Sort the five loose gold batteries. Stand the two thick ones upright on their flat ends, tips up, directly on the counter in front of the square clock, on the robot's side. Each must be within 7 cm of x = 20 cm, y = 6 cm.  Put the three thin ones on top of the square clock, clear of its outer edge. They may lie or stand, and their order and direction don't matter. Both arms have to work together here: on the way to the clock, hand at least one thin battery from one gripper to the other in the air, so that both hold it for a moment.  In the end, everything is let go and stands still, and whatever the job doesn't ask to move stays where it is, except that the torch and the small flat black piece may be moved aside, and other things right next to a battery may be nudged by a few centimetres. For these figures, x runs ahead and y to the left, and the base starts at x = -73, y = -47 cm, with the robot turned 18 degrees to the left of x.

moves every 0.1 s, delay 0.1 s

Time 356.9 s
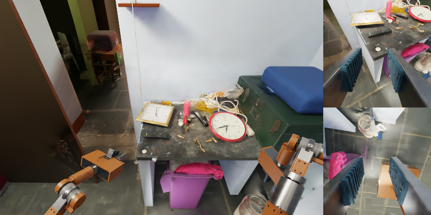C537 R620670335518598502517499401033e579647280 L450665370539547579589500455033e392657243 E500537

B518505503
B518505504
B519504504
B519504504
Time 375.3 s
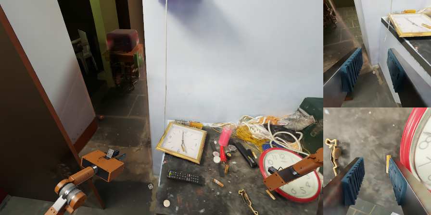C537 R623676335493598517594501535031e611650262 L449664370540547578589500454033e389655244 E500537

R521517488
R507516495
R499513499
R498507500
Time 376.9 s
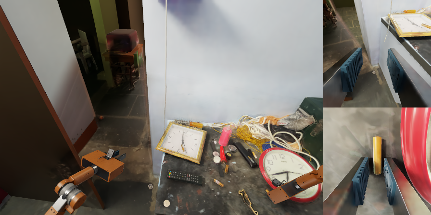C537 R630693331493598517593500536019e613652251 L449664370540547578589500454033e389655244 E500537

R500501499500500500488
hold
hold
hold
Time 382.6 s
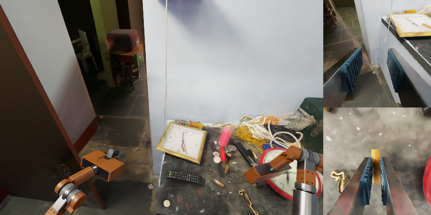C537 R608684348496598518597499524009e598650268 L449664370540547578589500454033e389655244 E500537

R443491537
R443491537
R442490537
R442490537
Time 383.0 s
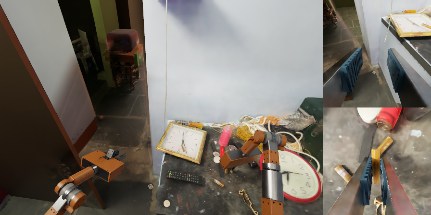C537 R584680363496598517597500525009e583644281 L449664370540547578589500454033e389655243 E500537

R442491536
R443490536
R445492535e476471530
R447494533
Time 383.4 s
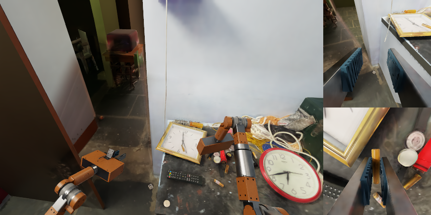C537 R559677379496598517597500525009e570634293 L449664370540547578589500454033e389655243 E500537

R460501526
R470508519
R485514509
R496517502
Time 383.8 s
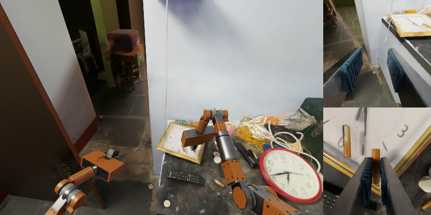C537 R543678390495598518597500525009e564625302 L449664370540547578589500454033e389655243 E500537

R500513500
R501506499
R500503500
hold
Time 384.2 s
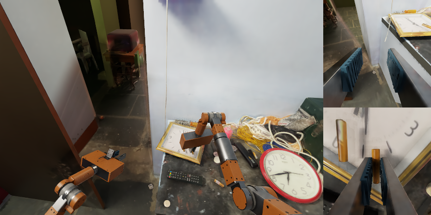C537 R543682390495598518597500526009e563625301 L449664370540547578589500454033e389655243 E500537

hold
hold
R500499500499500500523
R500498500499500500523
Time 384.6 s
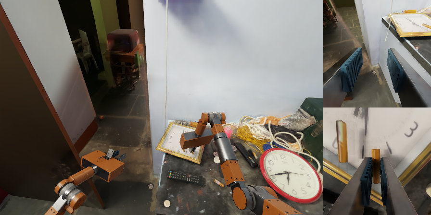C537 R542682390495598518597500526013e563625301 L449664370540547578589500454033e389655243 E500537

R499494500500500500514
R498491499
R506486499
R513481499500501500500
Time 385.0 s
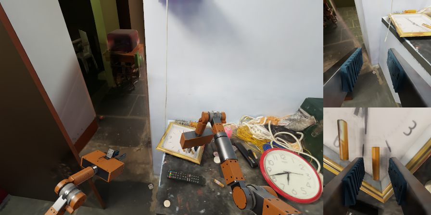C537 R543680389496598517597500525031e564625302 L449664370540547578589500454033e389655243 E500537

R526483501501503500500
R540486502501504499500
R554490503500506499500
R561493505500507500500
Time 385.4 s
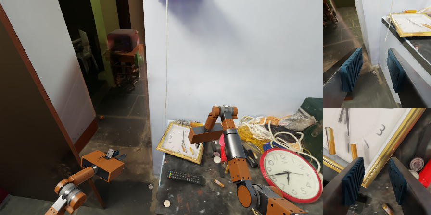C537 R556672390497598519598499521031e569625303 L449664370540547578589500454033e389655243 E500537

R564493506501507499500
R564492506501507499500
R565496505500507499500
R565500505500507499500
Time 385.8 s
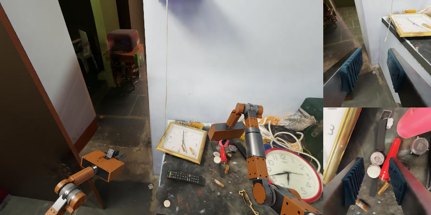C537 R584670392500598520599498510031e583626305 L449664370540547578589500454033e389655243 E500537

R564504505501507499500
R564508504501507500500
R564509504500507500500
R564509504500507499500
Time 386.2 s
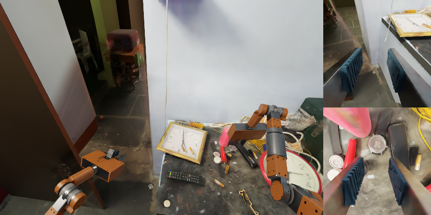C537 R611672394503598520600497499031e597625305 L449664370540547578589500454033e389655244 E500537

R557511504500506499500
R551514504500506500500
R535516504500504500500
R523518504
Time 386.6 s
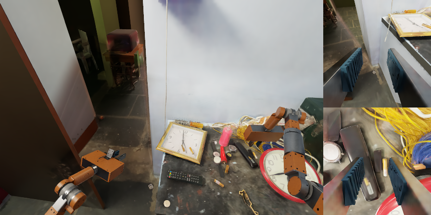C537 R635678396506598520599496490031e609621307 L449664370540547578589500454033e389655244 E500537

R510515503
R502510501
R500505500
hold
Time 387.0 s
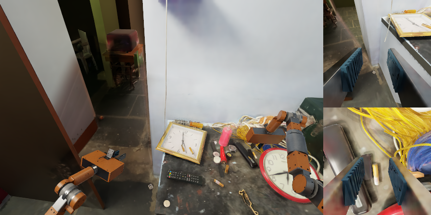C537 R638683397506598520599496490031e612620307 L449664370540547578589500454033e389655243 E500537

hold
hold
hold
R500505501501499500474
R500510501501497500474
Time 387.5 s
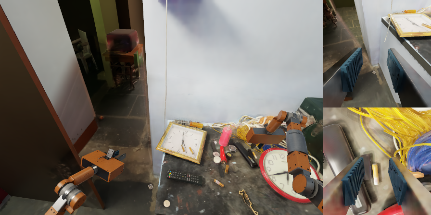C537 R639683397506598521599496490026e612620307 L449664370540547578589500454033e389655243 E500537

R501515502500496500484
R503518504500496500500
R502516504
R501514503
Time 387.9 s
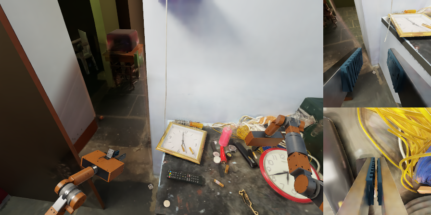C537 R639690398505598521600496495002e613620307 L449664370540547578589500454033e389655244 E500537

R501509502
R501505500
R497503500500500500517
R493502499500500500517
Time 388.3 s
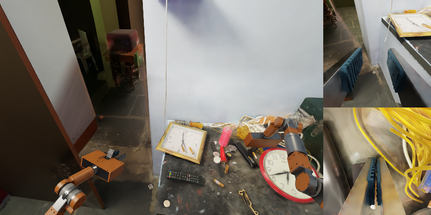C537 R639693399505598522600496496006e614619307 L449664370540547578589500454033e389655243 E500537

R493501499500500500508
R495501500
R497501495
R498500491
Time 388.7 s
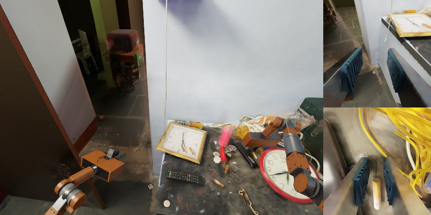C537 R638693399505597523600496496018e613620307 L448664370540547578589500454033e389655243 E500537

R500501489
R500501489
R500501494500500500488
R501501499500500500488
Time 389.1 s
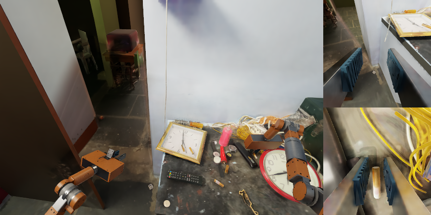C537 R638693395506597522600495495014e612624303 L449664370540547578589500454033e389655244 E500537

hold
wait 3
R496497499 L510500499500501500500
R493495498 L520499498500502500500
R489488497 L537497495501505499500
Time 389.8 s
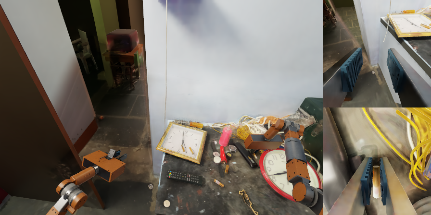C537 R637692395505597522600496495009e611625303 L452664369541547578588500453033e391655244 E500537

R485483495500502500500 L551494492502508498500
R475481491500506500500 L561493490502510498500
R466480488500510500500 L567492489502511498500
R455481484501515500500 L568492489502510498500
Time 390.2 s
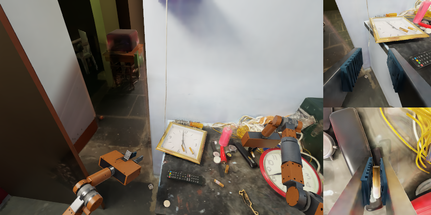C537 R628684392507597522599496488009e604628301 L475662366552545573582499442033e400656247 E500537

R447482481501518500500 L569491490502510498500
R443484480500519500500 L570491489502511498500
R442483480500520500500 L569491489502511498500
R442483480500521500500 L568492489502510498500
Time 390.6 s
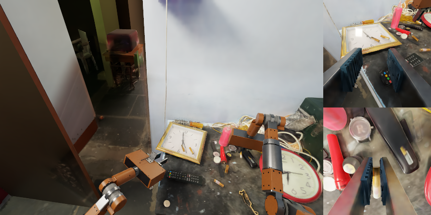C537 R607676383513597519591495460009e587633297 L505658361564541565571499430033e413656253 E500537

R442483480501521500500 L568492489503510498500
R442482480501520501500 L566494491502510498500
R442481481500520501500 L561495495502509498500
R446483483500518500500 L548498500501506499500
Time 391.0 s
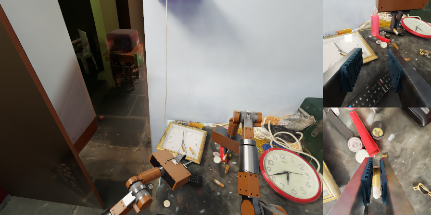C537 R582668373519597513573495432009e568632294 L534656357575537556560500420033e426653261 E500537

R451485484501516500500 L537501504500504500500
R465490488500511500500 L523502507
R478494493500507501500 L510503508e512496502
R490497497501504501500 L504503504e507499498
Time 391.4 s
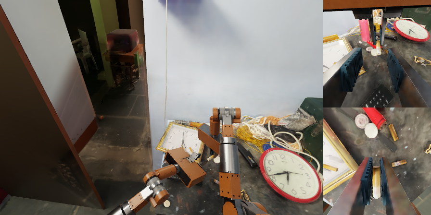C537 R565663367521597509557495418009e554629292 L548656358578536552555500417033e435649267 E500537

hold
hold
hold
hold
L503503501501500499491
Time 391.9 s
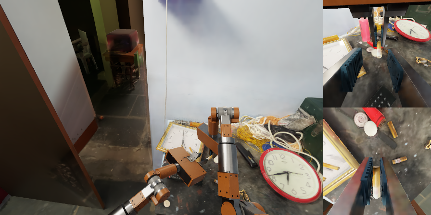C537 R564662367521597509555496417009e553628292 L548656359578536552555501417033e437648266 E500537

L506505501501500499491
L511509503
L516511506
L516509507
